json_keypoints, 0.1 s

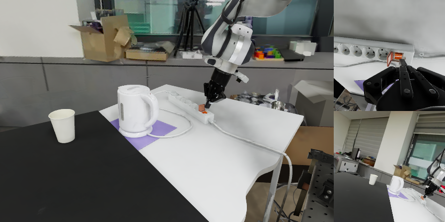R 597 -385 74, 29 14 -95, -88 43 -21, 0. Camera 174 535 486, 52 -75 -40, -82 -57 0
{"arm": {"points": [561.5, -402.0, 187.6, 605.4, -389.1, 76.2, 587.9, -380.5, 72.0]}}

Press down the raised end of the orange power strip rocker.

{"arm": {"points": [568.0, -406.7, 171.8, 612.4, -393.7, 60.6, 594.8, -385.2, 56.4]}}
